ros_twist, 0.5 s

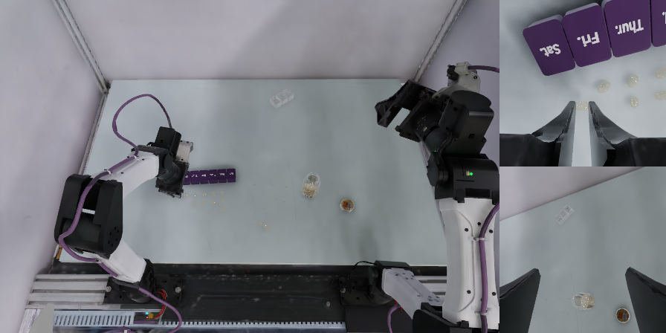R 303 -293 382, 95 5 -32, -8 -92 -37, 85. L 281 249 29, 26 -6 -96, -22 -98 0, 12. Camera -177 14 963, 51 2 -86, 1 -100 -1

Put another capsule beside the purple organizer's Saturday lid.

right_twist: {linear: {x: 0.000, y: 0.000, z: 0.000}, angular: {x: 0.00, y: 0.00, z: 0.00}}
right_gripper: {position: 0.085}
left_twist: {linear: {x: 0.001, y: 0.000, z: -0.007}, angular: {x: 0.00, y: -0.01, z: -0.01}}
left_gripper: {position: 0.000}
